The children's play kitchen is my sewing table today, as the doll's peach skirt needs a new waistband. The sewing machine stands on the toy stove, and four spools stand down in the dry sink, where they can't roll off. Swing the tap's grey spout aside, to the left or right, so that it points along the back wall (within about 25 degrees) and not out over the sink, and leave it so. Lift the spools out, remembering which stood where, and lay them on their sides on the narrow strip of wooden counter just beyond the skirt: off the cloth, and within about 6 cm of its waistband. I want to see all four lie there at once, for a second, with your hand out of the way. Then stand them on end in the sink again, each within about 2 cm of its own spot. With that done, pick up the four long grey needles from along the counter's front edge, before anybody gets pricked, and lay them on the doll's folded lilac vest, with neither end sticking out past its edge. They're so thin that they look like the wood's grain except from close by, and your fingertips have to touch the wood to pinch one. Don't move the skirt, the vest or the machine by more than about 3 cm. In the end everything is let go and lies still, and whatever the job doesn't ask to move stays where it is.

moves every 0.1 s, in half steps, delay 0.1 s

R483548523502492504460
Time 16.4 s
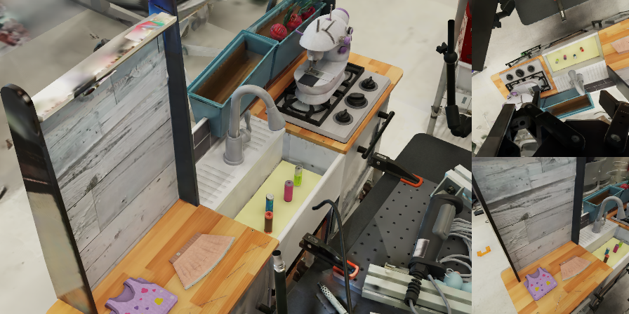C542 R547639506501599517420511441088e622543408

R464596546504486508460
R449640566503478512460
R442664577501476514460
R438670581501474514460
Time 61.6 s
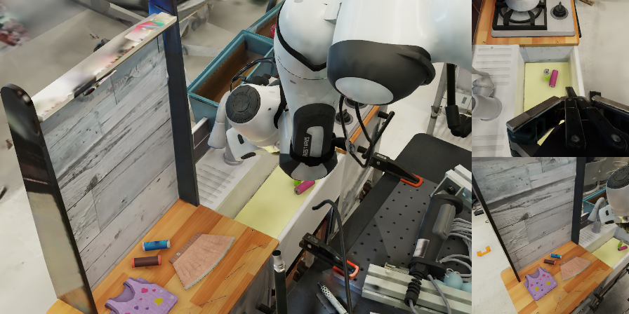C542 R531742516534579551585498447000e544600422

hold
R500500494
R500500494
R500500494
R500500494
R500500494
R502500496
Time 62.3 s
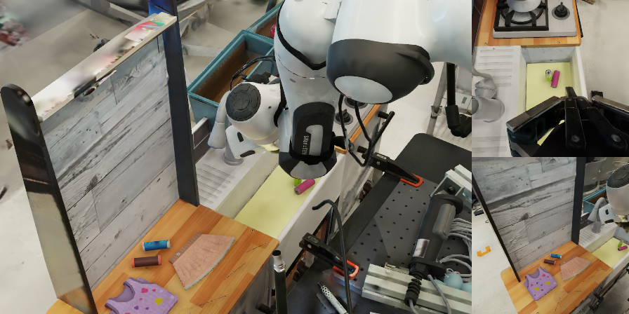C542 R530742517533579551585499447000e544601422

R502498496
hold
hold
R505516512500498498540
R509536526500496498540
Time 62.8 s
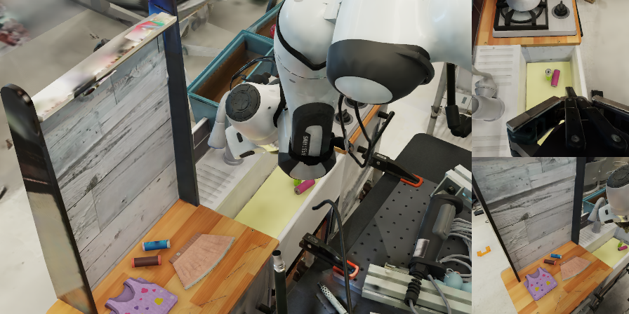C542 R530742517533579551584499446001e544601422

R510554541500494498540
R507568554500494500540
R503574560500492500532
R501578562500492500523
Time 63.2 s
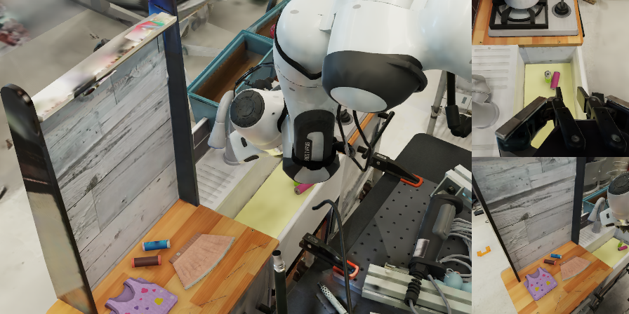C542 R532748520533579552585499447034e543606424

R497578562500492500514
R495576562500490500505
R495576560500490500500
R495576560500490500500
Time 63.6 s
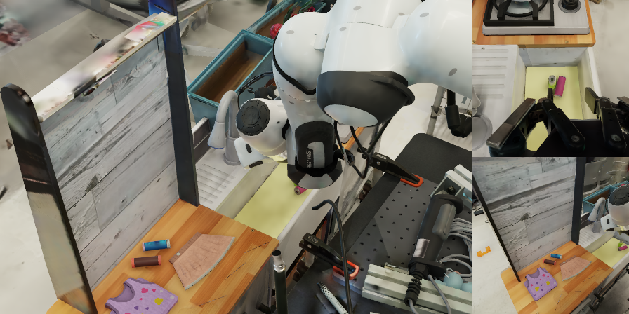C542 R534757527532579553586500449053e542616430

R494558546498490500500
R490540534498492500500
R489522521498494500500
R487510513498494498500
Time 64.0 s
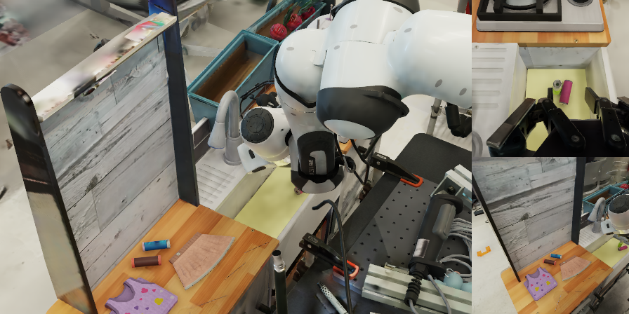C542 R535765532531578554587500451053e543624434

R490506509498494498500
R492504510
R498506508
R502506506
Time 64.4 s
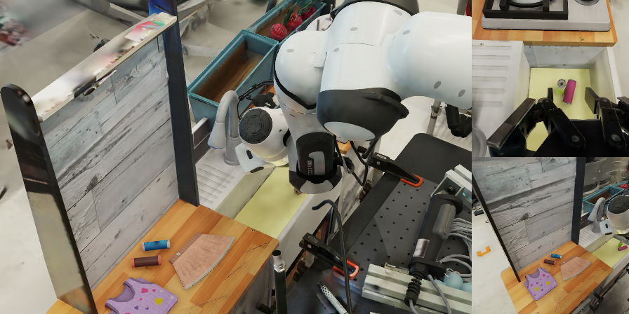C542 R533765533530578555588500452053e543625434

R502504504
hold
hold
hold
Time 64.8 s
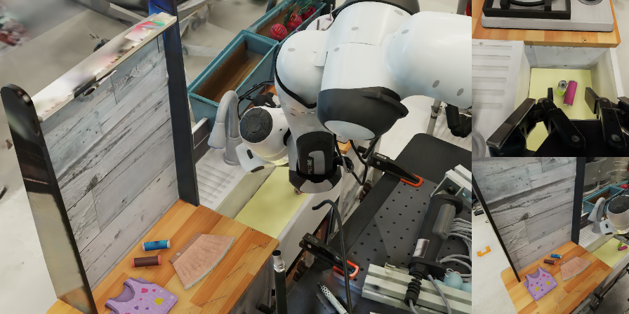C542 R533766534529579554588500453053e544626435

hold
hold
R504498498
R504498498
R504498498
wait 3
R505516512
R511536525
R512552533
R512564537
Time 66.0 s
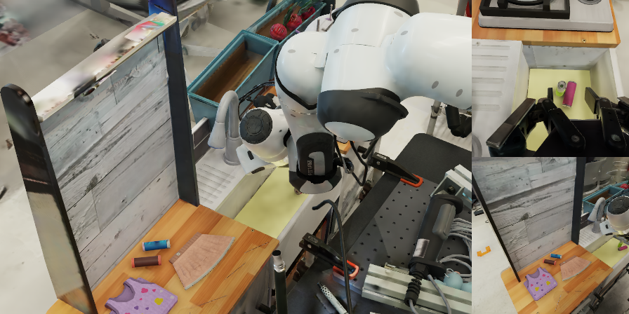C542 R534767535530578554588499453053e544628436

R508564532
R501560526
R495554518
R491550514e519544527
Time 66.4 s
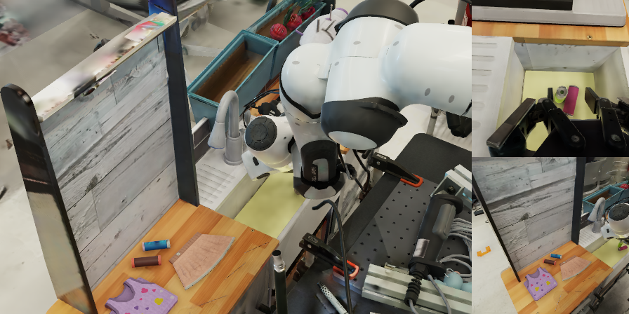C542 R537775538531578554588498453053e546635440

R491536512e515530523
R492524510
R493512512
R494506510
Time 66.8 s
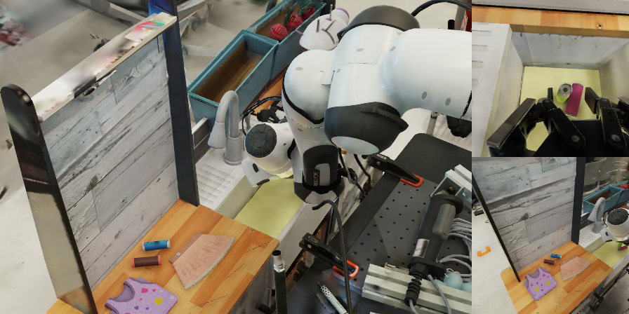C542 R537780539530578554589497454053e548639442

R494506506
R496506504
R498506504
R500506502
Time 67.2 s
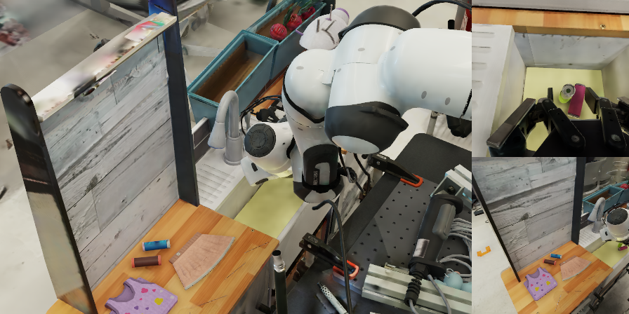C542 R536780539530578554588498453053e548639443

R500504502
hold
hold
hold
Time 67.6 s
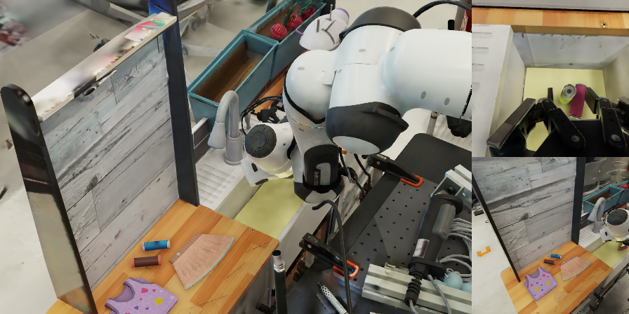C542 R536781540530578554588499453053e549640443

hold
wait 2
R500498500498500500460
R500498498498500500460
R500498500498500500460
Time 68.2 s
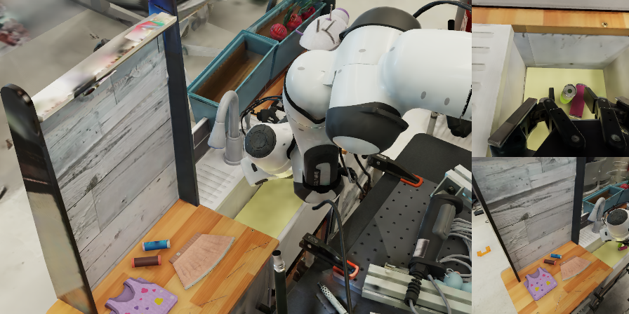C542 R536781540530578554588499453045e549640443

R500498500498500500460
R500498500500500500469
R500498500500498500479
R500498498500498500481
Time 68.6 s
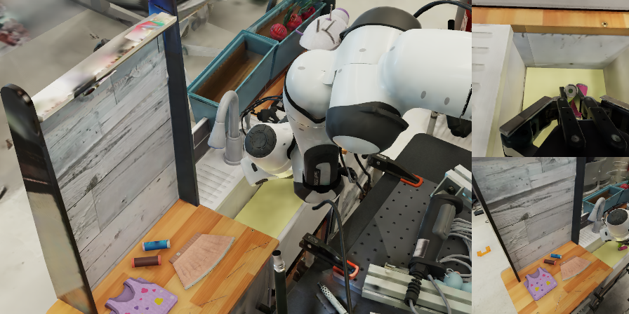C542 R536781540530579554588499453018e549639443

R500498498500498500481
R500498498500500500482
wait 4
R500468498
R500440498
R502402498
R504370496
R505346482498498500490
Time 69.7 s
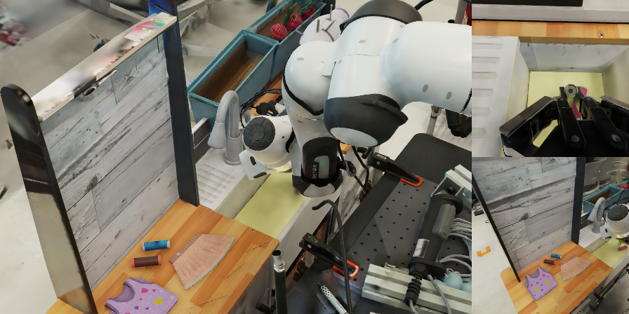C542 R535775541530578555588500452018e548634443

R506336464494498500490
R507332430490502498490
R507332402488504497490
R510332380486506497490
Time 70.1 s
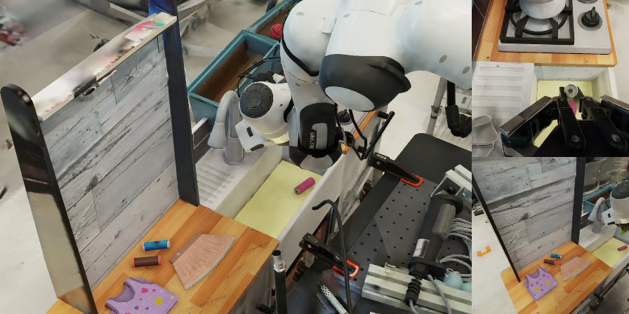C542 R533753539529579554588500452018e546615439

R513330366486506495490e548298430
R515330363484506495490
R515330363484508497490
R511334360482512501490
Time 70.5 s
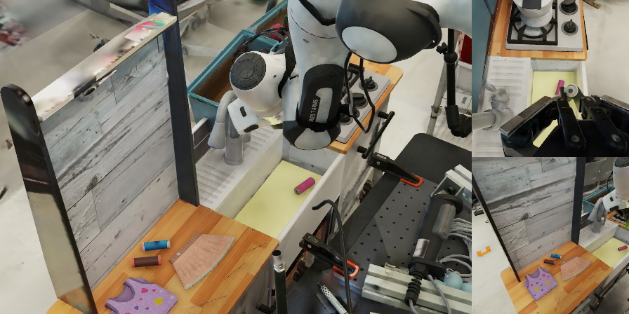C542 R530731523531581550587497451018e551590430

R507340358480514505490
R499350352473520517490
R494358347467528526490
R486380345458540544490
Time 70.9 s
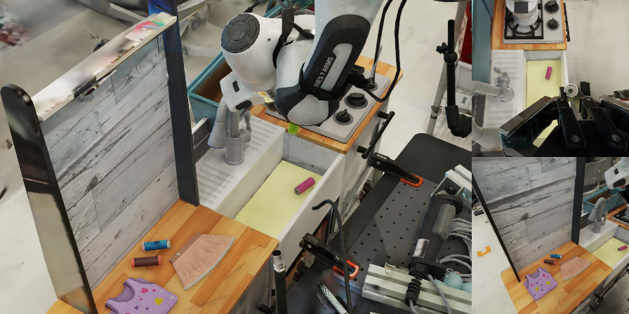C542 R527708505531586541583496445018e565568423

R478398347453548556490
R473428362453552564490
R474450379453554566490
R467474400456554570490
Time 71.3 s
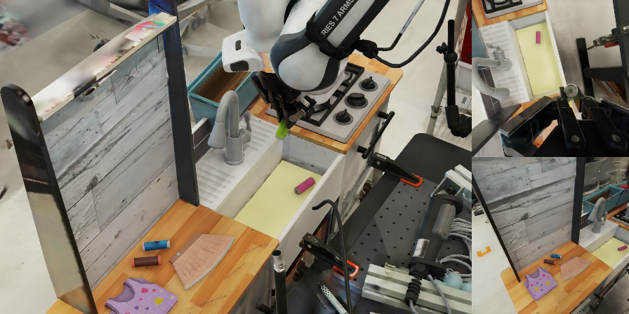C542 R521694484513598516568503427018e583553421

R466490420463552566490
R479498449476540549490
R478508465480534541490
R477512477484528535490
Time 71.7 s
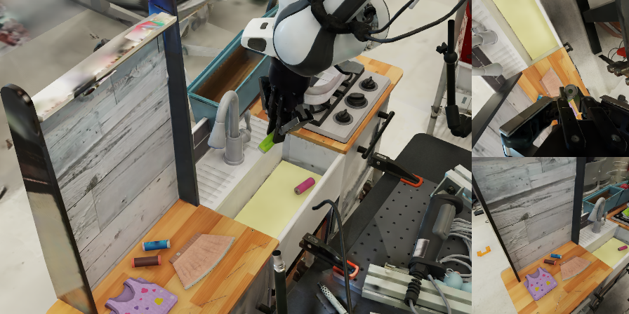C542 R515692471484599496547504412018e592549421

R471516481484528537490
R473518487488528535490
R466534494488528535490
R462548500490528532490
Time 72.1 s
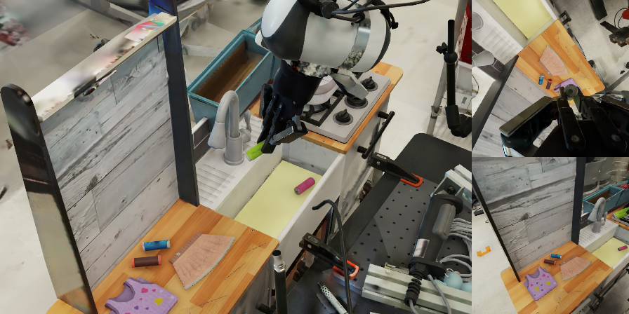C542 R510693464464593489534502406018e591550422

R450564503486530533490
R443566509488528531490
R421596518488528533490
R402622529490528538490
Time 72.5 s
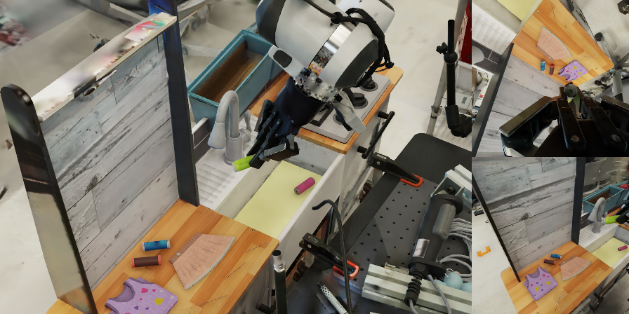C542 R504698460446583488521499402018e585553424

R394648545494522534490
R393668559499518528490
R396680569503516522490
R398682573505514518490
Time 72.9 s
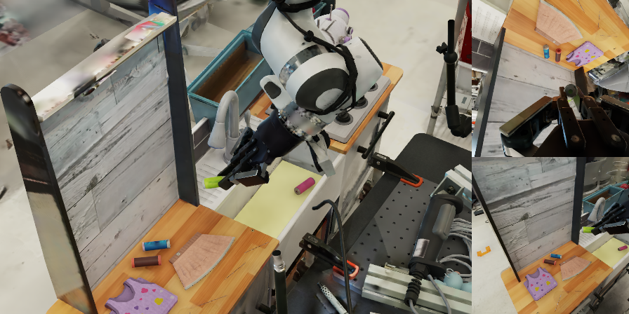C542 R490713462430571489512496401018e570566432

R400680569507512516490
R405674565507512514490e384686500
R413662556507510510490e397678477
R422652544508506504490
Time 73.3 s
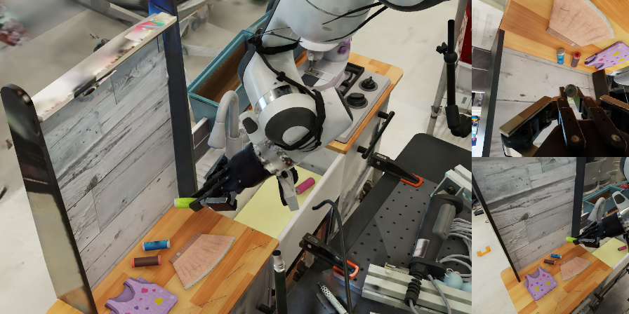C542 R476734468422563492507496400018e555586438

R445612527508504500490
R465572524504504498490e459584470
R485542527504506498490e475550477
R495524530504506498490
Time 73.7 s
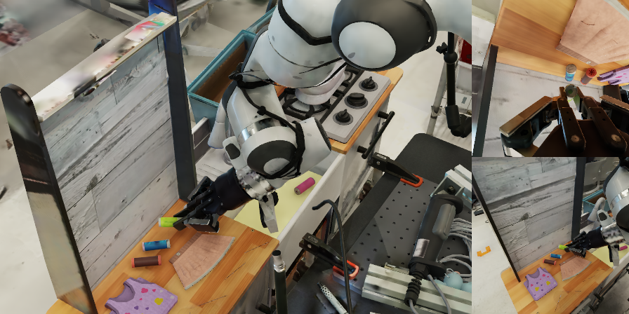C542 R468748469421561493508498400018e547602435

R501518526502508498490
R503518522502508498490
R505520514502506498490
R504518506
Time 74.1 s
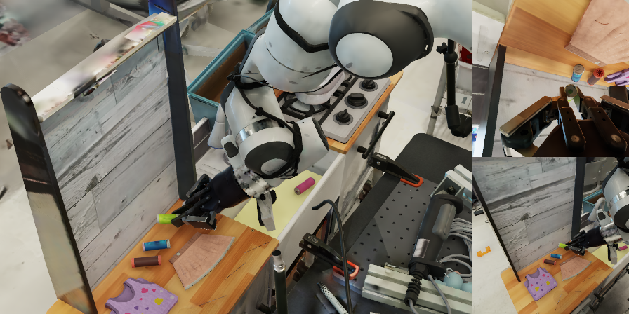C542 R467749472421561495506500400018e546604434

R502512500
R500504500
hold
R500496502
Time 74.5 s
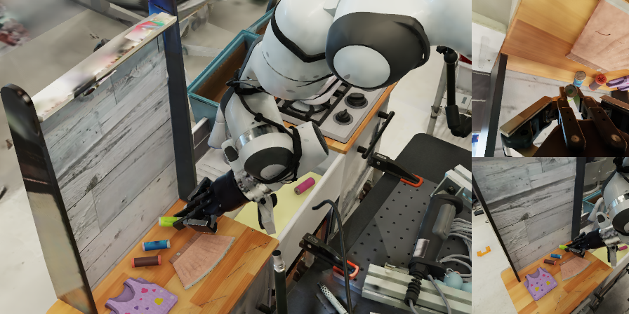C542 R467751472422562496505500400018e545606433

R500496502
R502496500
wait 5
R500508500
R498518500
R496530500e485534475
R494540500e480546467
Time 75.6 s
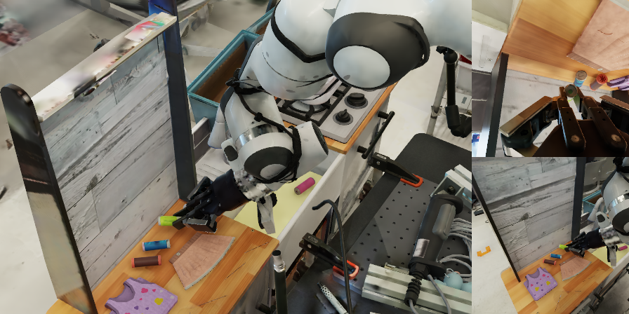C542 R467751472421562496504500400018e545606433

R492548500
R488554495
R486542495
R490530500e487538477
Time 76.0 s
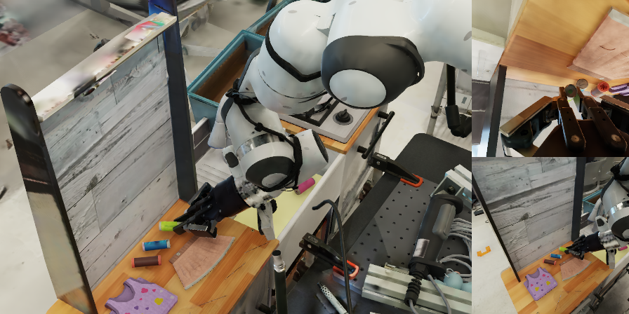C542 R467756472421562497504500400018e543611430

R492518504e491526480
R494512502
R494512500
R494510500
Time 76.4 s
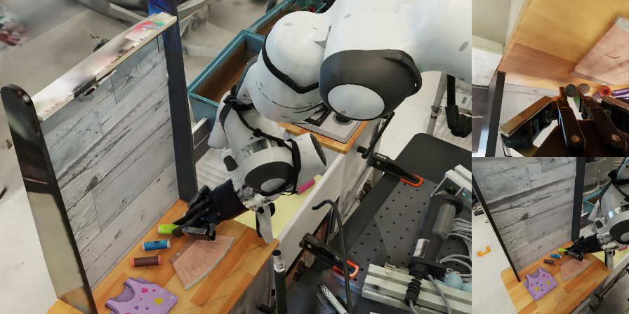C542 R466758472421561496504500400018e542613428

R498512500
R500510500
R500506500
hold
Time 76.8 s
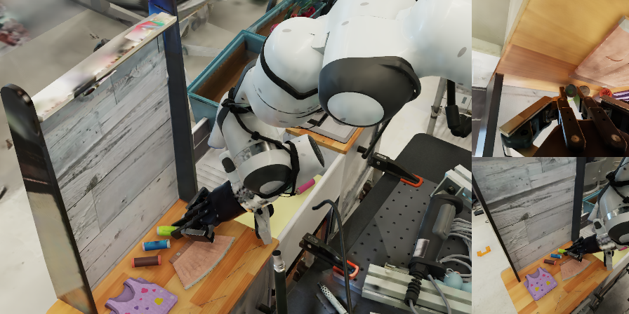C542 R466759472421562496505500400018e542615427

hold
hold
hold
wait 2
R502498500500500500520
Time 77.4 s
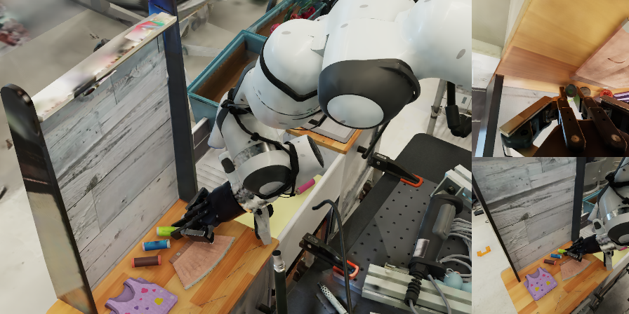C542 R466759472421562496505500400018e542615427

R502498500500500500520
R502498500500500500520
R502498500500500500511
hold
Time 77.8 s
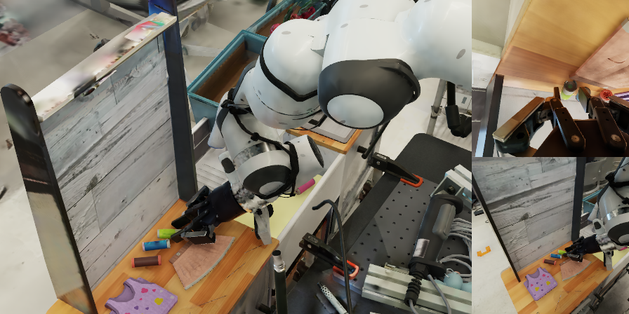C542 R466759472421562496505500400037e542615427

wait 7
R516480499
R532462500
R546430500
R554400499e514402469
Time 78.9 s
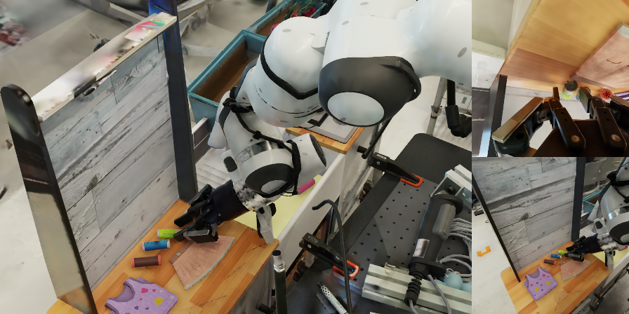C542 R468758473422562497504500400037e542613427

R572384498491508484500e524372459
R588378494482520465500
R597394491471532448500
R597408491465540438500
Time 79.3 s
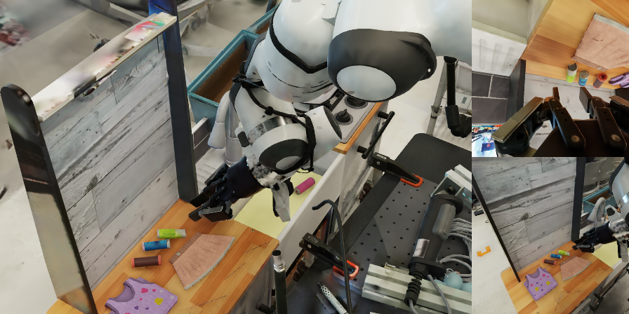C542 R477746477428569500496495400037e544600424

R594426497465544438500
R568450497474532455500
R562464499478530459500
R552478501482524467500
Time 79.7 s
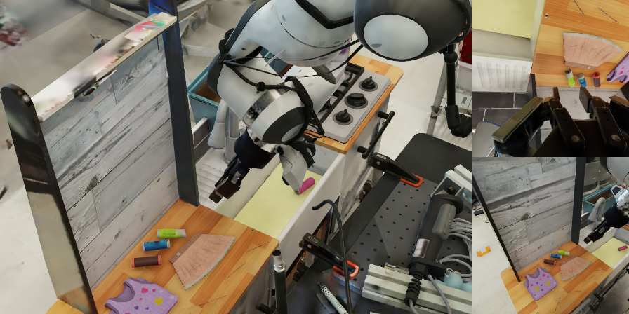C542 R489735477450586499473483405037e550586421

R559484513482534463500
R545486514487530471500
R551484523486536469500
R541484518489530475500
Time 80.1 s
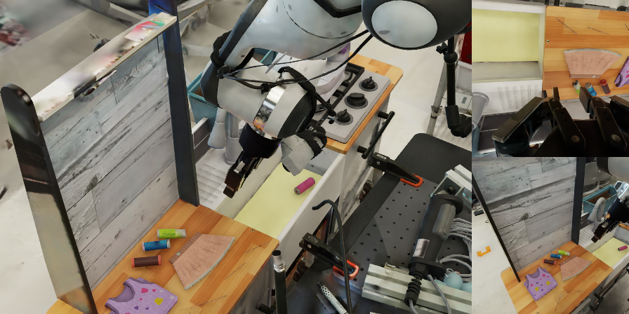C542 R497734479465594497456481412037e552583421

R558488537490544469500
R570492548490558465500
R579502560492570464500
R583516566494578466500
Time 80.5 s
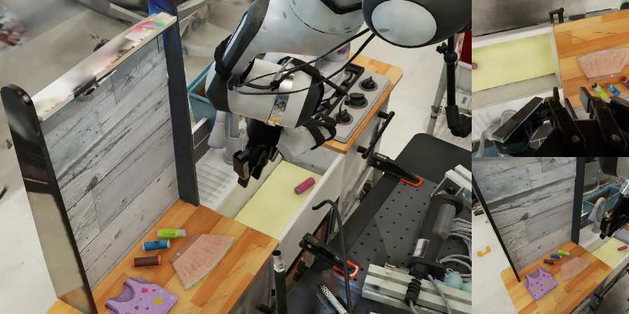C542 R506732485479598498433484428037e552582421

R582534576500582468500e472548497
R582546584504584468500e464566502
R578556592507584470500
R569560600511584475500
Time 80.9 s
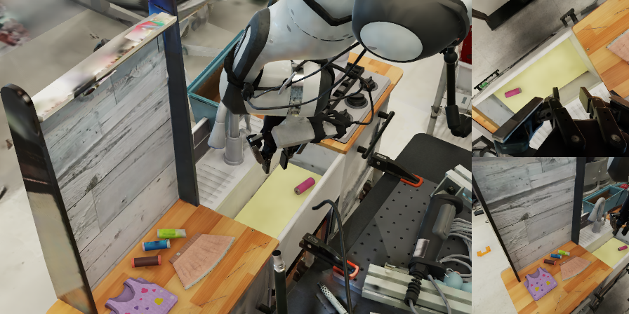C542 R519735496494600503407495465037e550587421

R563566605515584477500
R561570607517584477500
R559572607519582475500
R559574607519582475500
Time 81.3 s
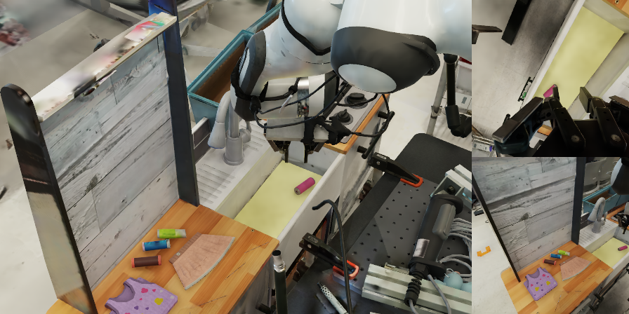C542 R531742510506599509401505511037e545598422

R557582607519580475500e478642535
R555590605517578475500e490648550
R540604590513562481500
R528614580509548484500
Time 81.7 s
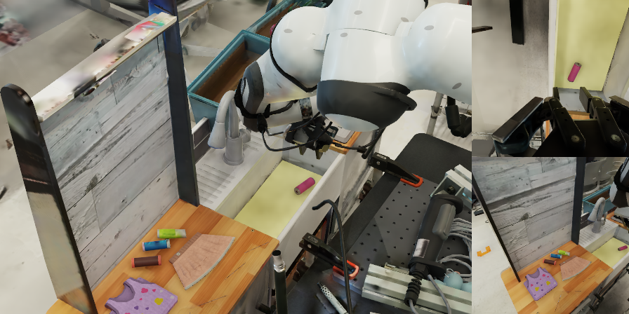C542 R541750524521597512415512552037e542615425

R509618557505528488500
R498618540502516490500
R491590524500506492500e520578545
R489562511498500494500e516548535
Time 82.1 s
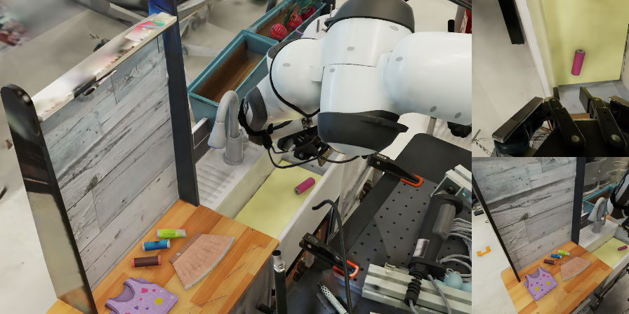C542 R544764532527596512426512566037e543630432

R488538505
R486520505
R488514505
R492514502
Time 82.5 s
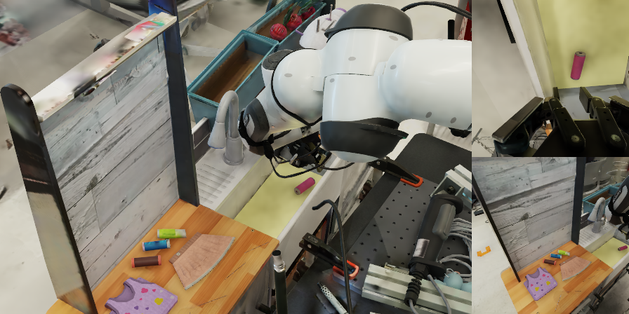C542 R543768533529595512427514567037e544634434

R496514500
R498512498
R500508500
R500504500
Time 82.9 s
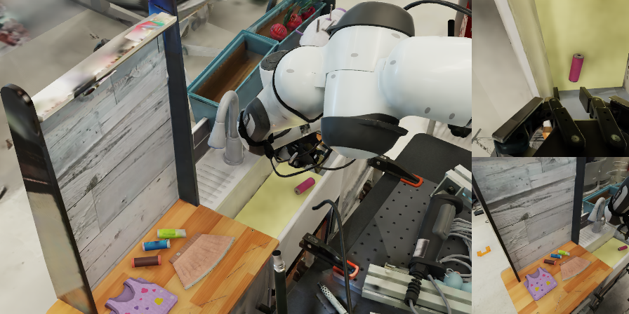C542 R543770533529595511426514566037e545635436

hold
hold
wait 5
R494520500
R486544501
